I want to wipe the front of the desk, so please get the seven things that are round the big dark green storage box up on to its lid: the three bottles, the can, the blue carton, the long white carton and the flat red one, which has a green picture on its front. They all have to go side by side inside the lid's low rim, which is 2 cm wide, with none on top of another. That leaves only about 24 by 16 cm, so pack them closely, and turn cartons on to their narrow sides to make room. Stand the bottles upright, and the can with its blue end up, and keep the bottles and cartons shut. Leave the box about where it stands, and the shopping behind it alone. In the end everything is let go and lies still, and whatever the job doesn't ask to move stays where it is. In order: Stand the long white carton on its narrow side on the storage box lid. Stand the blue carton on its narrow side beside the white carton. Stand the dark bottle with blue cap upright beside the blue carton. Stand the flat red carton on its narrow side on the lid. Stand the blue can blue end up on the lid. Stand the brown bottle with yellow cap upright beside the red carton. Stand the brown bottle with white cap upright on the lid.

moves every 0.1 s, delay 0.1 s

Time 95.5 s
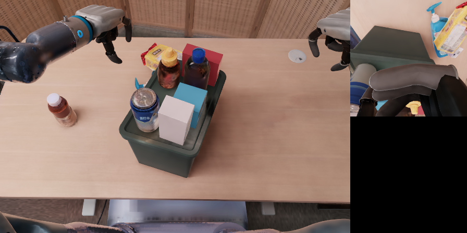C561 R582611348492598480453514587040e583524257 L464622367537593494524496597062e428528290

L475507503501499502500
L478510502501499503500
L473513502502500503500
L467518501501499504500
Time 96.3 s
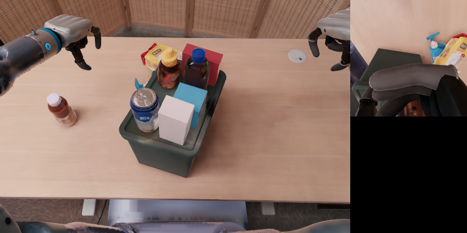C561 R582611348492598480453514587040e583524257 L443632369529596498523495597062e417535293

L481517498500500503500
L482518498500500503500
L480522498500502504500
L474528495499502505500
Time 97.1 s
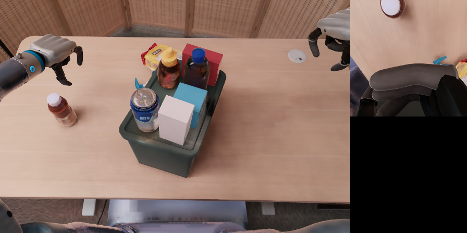C561 R582611348492598480453514587040e583524257 L425648368520598498526497597062e410547298

L483519496
L483518497499501502500
L478521498
L473524496499501502500
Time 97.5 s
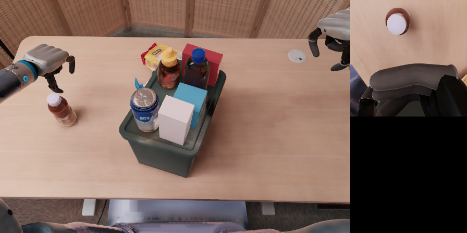C561 R582611348492598480453514587040e583524257 L417656368517599497527498596062e406554299

L481518496499502502500
L485514499
L486512500500501501500
L486512498
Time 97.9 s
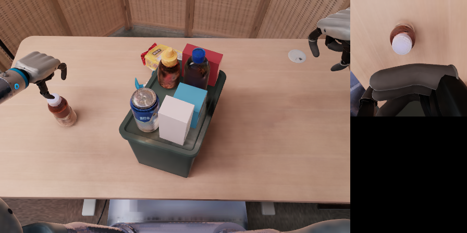C561 R582611348492598480453514587040e583524257 L408662367515599497528499596063e403561300

L490509498
L492508499500501501500
L493507499
L495506499
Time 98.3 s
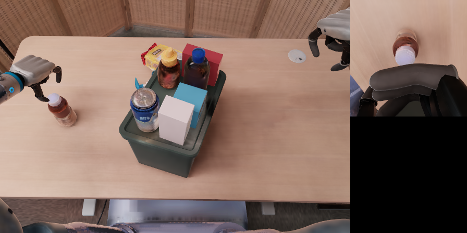C561 R582611348492598480453514587040e583524257 L404666367513599497528499596063e402565299

L495505499
L496504499
L496505499
L496505499
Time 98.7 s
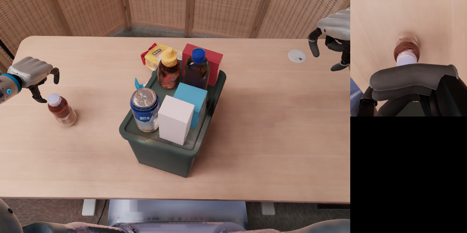C561 R582611348492598480453514587040e583524257 L401667367513599497528500596063e401567299

L498503499
hold
L502501499
hold
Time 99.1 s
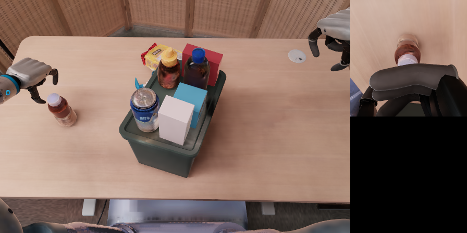C561 R582611348492598480453514587040e583524257 L400668367513599496528500596063e400568299

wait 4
L500508500
L500514500500500501500
L500516499
L500509499
L499507500
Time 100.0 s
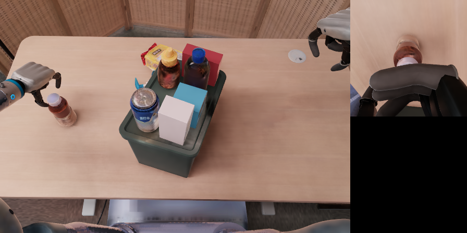C561 R582611348492598480453514587040e583524257 L401673367512599496529500596063e400572300

L499507501
L500508500
L500505500
L500504500
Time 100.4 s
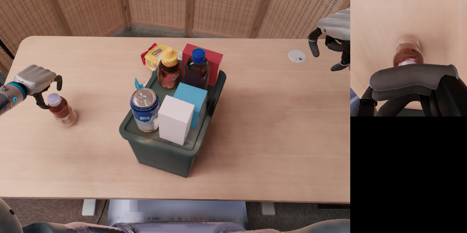C561 R582611348492598480453514587040e583524257 L401676367512599496529500596063e400575300

L499505501
L499506500
L500506500
L500503500500500500460
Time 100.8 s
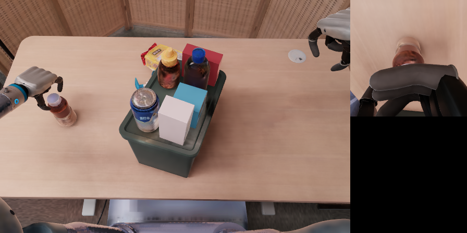C561 R582611348492598480453514587040e583524257 L400678367512599496529500596063e400576300

L500501500500500500460
L500500501500500500460
L500500501500500500465
L500500500500500500465
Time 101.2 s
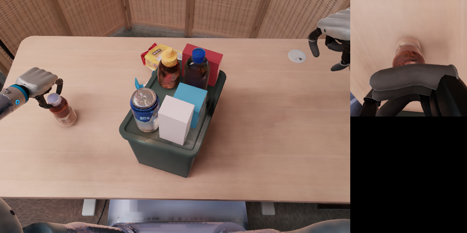C561 R582611348492598480453514587040e583524257 L401678367512599496529500596040e400577300

L500500500500500500465
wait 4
L500491500
L500483500
L500479503
L500479504
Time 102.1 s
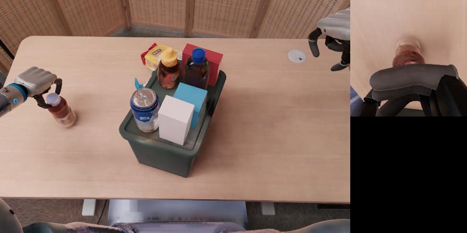C561 R582611348492598480453514587041e583524257 L401675366512599495529501596040e400573299

L508473499501504500490
L516465496500507499490
L524455497501508499490
L527449498501509499490
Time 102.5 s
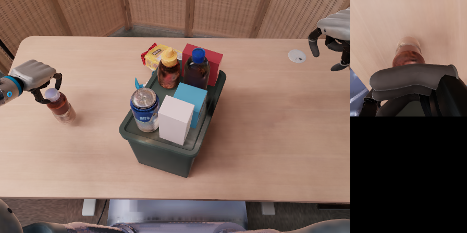C561 R582611348492598480453514587041e583524257 L406665363513599493535502594040e401563298

L529447499501509499490
L527448500502508500490
L529449499501508500490
L530449499501508500490
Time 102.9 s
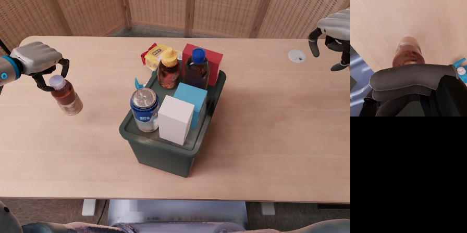C561 R582611348492598480453514587041e583524257 L418646361514599491546502589040e405546293

L530448501502509500490
L531449501502509500490
L531450500502509501490
L532451500502509501490
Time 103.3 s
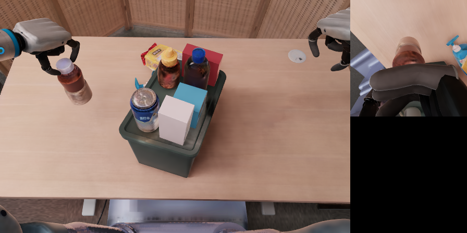C561 R582611348492598480453514587041e583524257 L430627360514598488556502583040e411533285

L533451499503509501490
L534452499503510501490
L536453498503510500490
L536454499503510501490
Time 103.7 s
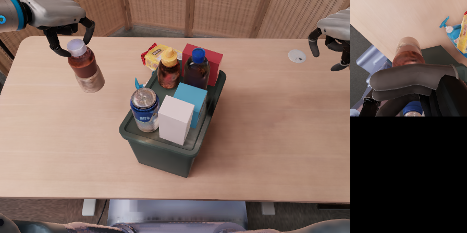C561 R582611348492598480453514587041e583524257 L444608358513598487565501576040e416525276

L539455497503511501490
L540457496503511501490
L543460493503511501490
L544463492503512501490
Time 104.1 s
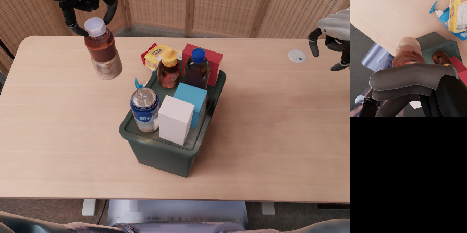C561 R582611348492598480453514587041e583524257 L460592356510599487575501566040e419521271

L541471491503511500490
L536479491502509501490
L532484490501507501490
L521488495502505500490
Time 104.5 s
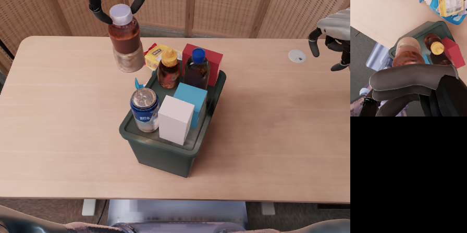C561 R582611348492598480453514587041e583524257 L475582351507599487583501556040e422519270

L519493494501504500490
L519495493501503500490
L522495492501504500490
L517495494
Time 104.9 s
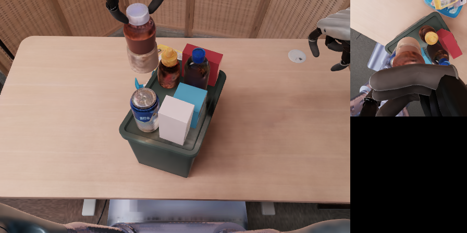C561 R582611348492598480453514587041e583524257 L483580348506599488586501551040e424518269

L513496495501502500490
L511497496
L510497497501502499490
L508497498
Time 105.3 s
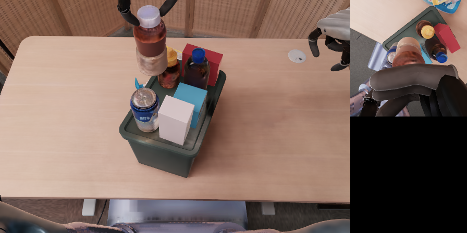C561 R582611348492598480453514587041e583524257 L487579346505599489588501548040e425518269

L505497499
L505497499
L507497498
L508498497
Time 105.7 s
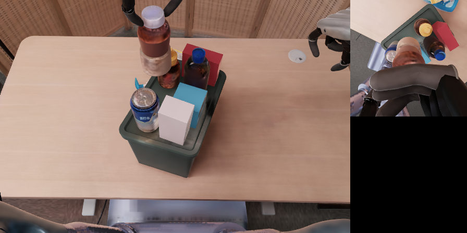C561 R582611348492598480453514587041e583524257 L489579346506599489588500548040e425518269

L506497498
L504497499
L502497500
L501498500
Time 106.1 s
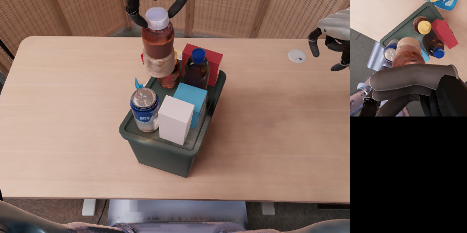C561 R582611348492598480453514587041e583524257 L491579345506599489588500547040e426518269

L501498500
L501497501
L501497501
L501498500
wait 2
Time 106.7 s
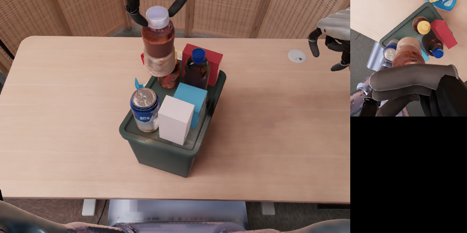C561 R582611348492598480453514587041e583524257 L491578345506599489588500548040e426518268

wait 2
L500502500
L499505500
L498506500501500500490
L498507501
L499506501
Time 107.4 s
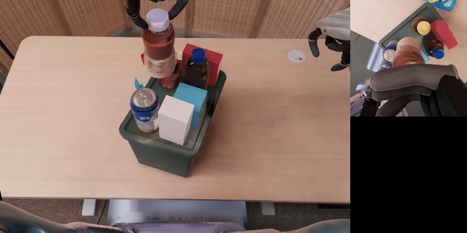C561 R582611348492598480453514587041e583524257 L491580345506599490588499547040e425518268

L499507500
L499508500
L499508500
L499508500
